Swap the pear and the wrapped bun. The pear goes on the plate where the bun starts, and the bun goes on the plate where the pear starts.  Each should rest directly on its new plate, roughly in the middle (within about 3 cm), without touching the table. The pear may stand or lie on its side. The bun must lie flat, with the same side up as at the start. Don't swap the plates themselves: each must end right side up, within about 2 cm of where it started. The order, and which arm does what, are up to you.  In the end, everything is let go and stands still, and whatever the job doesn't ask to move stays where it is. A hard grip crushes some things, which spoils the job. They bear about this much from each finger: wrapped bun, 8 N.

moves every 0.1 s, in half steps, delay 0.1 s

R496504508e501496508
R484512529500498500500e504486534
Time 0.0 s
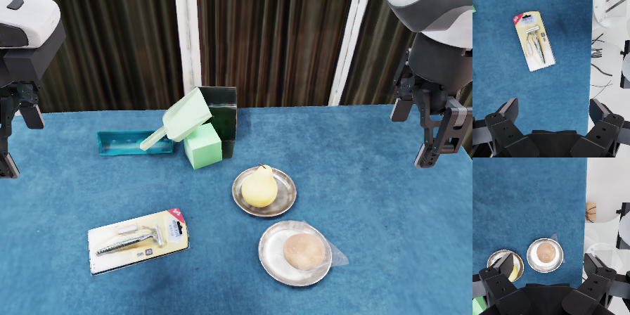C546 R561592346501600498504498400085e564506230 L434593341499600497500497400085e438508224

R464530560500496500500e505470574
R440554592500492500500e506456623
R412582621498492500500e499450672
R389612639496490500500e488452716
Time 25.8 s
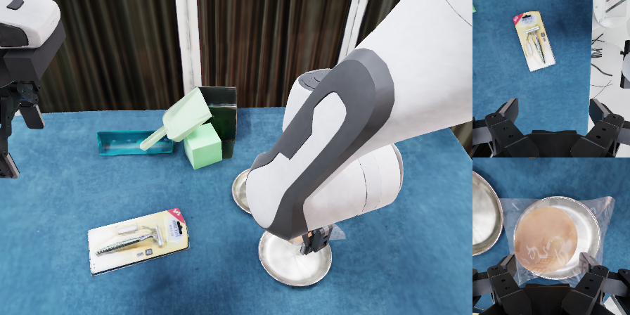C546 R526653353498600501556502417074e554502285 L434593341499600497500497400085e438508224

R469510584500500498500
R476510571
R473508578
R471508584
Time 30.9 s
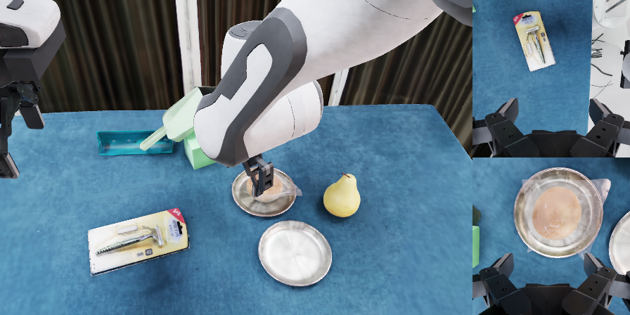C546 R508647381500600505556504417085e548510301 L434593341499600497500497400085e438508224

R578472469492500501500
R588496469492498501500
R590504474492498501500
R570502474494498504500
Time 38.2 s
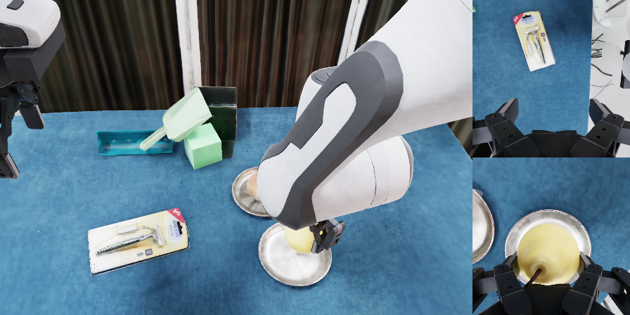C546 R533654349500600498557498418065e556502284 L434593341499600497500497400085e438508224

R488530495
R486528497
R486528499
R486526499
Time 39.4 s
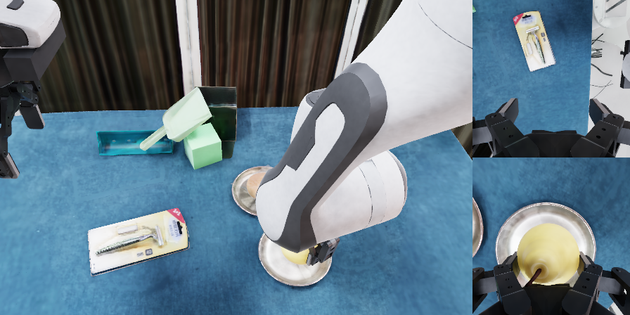C546 R531660347500600499557499418065e554504290 L434593341499600497500497400085e438508224

R496504502
hold
hold
R504500502
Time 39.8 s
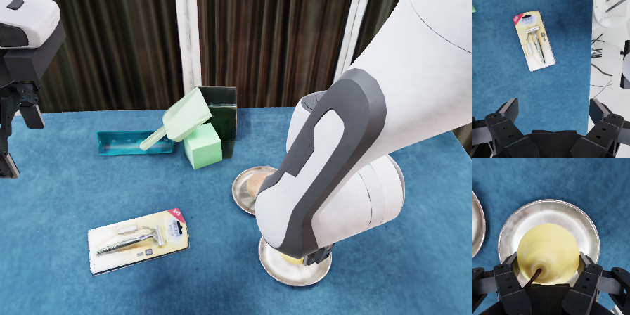C546 R531661347500600500556500417065e554504291 L434593341499600497500497400085e438508224

hold
hold
hold
hold
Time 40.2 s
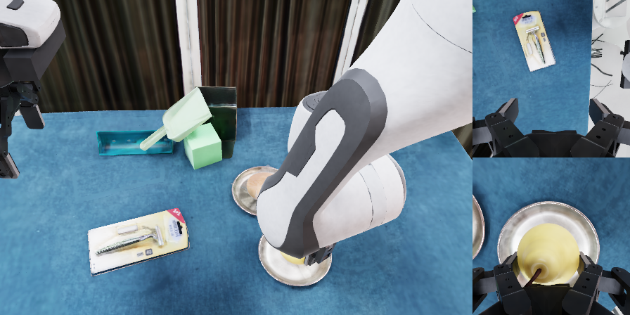C546 R531661347500600500556500417065e554504291 L434593341499600497500497400085e438508224

hold
R500498500500500500520
R500496500500500500520
R500496500500500500520
R500494500500500500513
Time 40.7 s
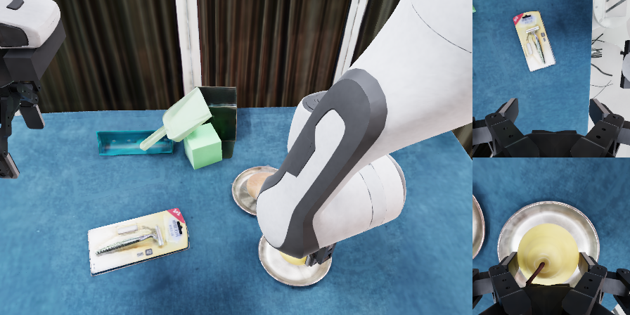C546 R531661347500600500556500417081e554504290 L434593341499600497500497400085e438508224

R500468500
R500444500
R500406498
R500378496
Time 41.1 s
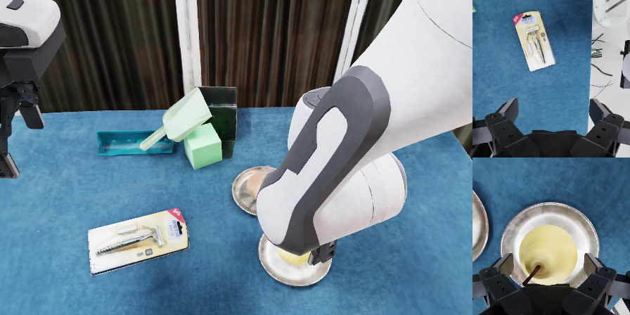C546 R531657348500600500556500417085e555503285 L434593341499600497500497400085e438508224

R498358494
R497348490
R497362488
R497378486
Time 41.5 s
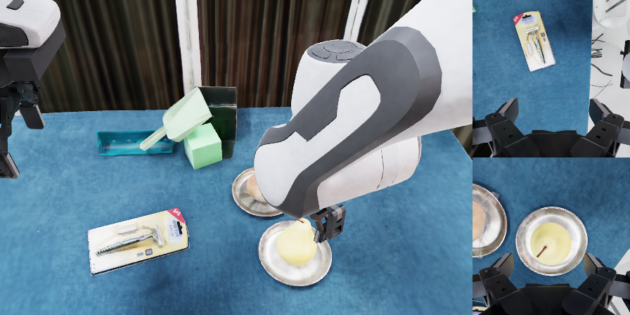C546 R532638349502600501555500416085e559500267 L434593341499600497500497400085e438508224

R497418484
R495454484496498504500
R495480484494496504500
R495496486494496504500
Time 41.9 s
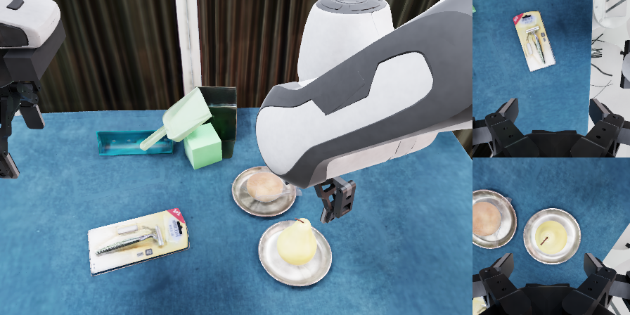C546 R532628349502600503555501416085e563500255 L434593341499600497500497400085e438508224

R495500488494498506500
R495500488494498506500
R495498490496498504500
R496498494
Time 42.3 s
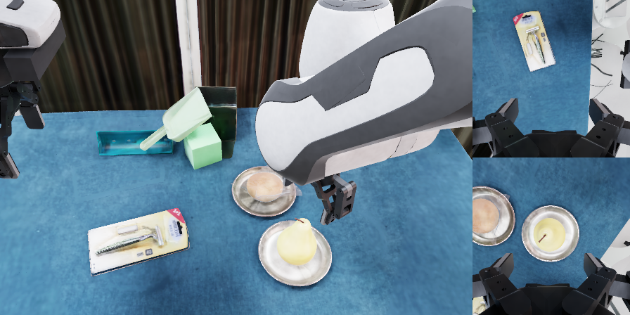C546 R531628348500600500556500417085e563500255 L434593341499600497500497400085e438508224

R498496498
R498496500
hold
hold
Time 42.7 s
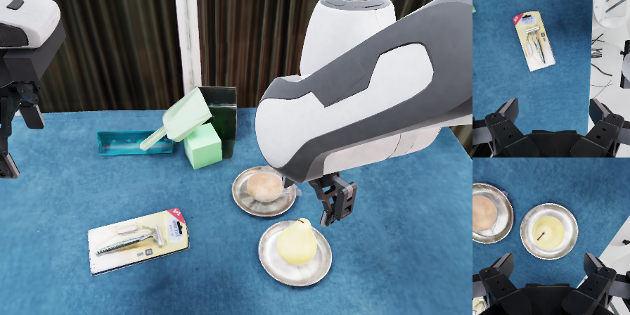C546 R531628347500600500556500417085e563500255 L434593341499600497500497400085e438508224

hold
hold
hold
hold
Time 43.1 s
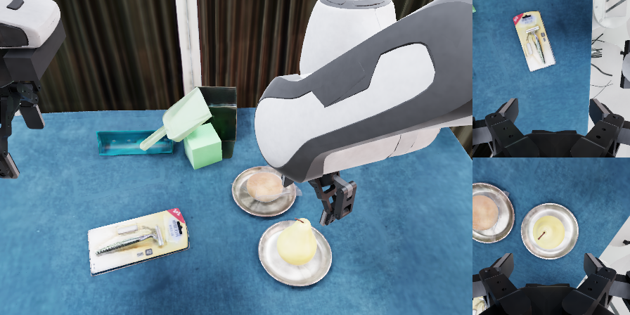C546 R531628347500600500556500417085e563500254 L434593341499600497500497400085e438508224

hold
hold
hold
hold
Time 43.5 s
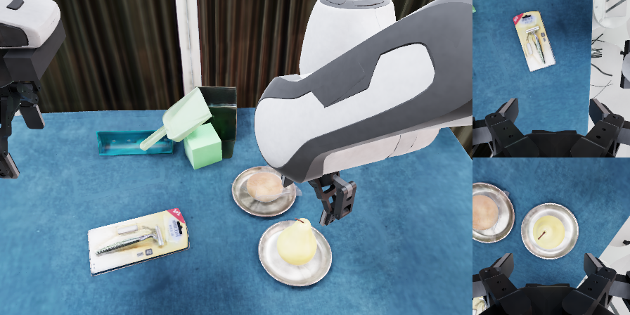C546 R531628347500600500556500417085e563500254 L434593341499600497500497400085e438508224

hold
hold
hold
hold
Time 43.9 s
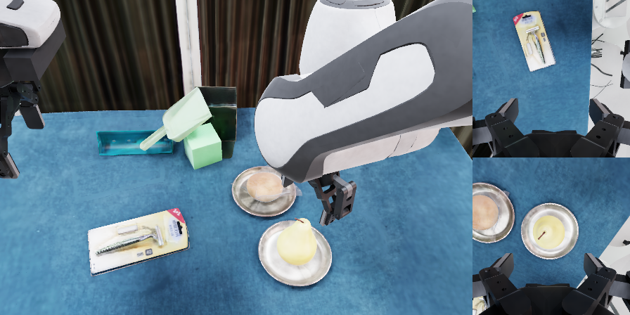C546 R531628347500600500556500417085e563500254 L434593341499600497500497400085e438508224

hold
hold
hold
hold
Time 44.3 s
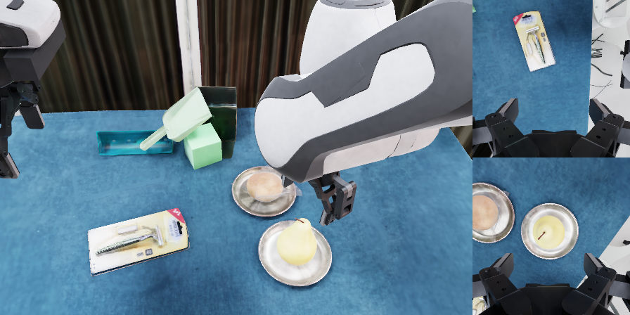C546 R531628347500600500556500417085e563500254 L434593341499600497500497400085e438508224

done
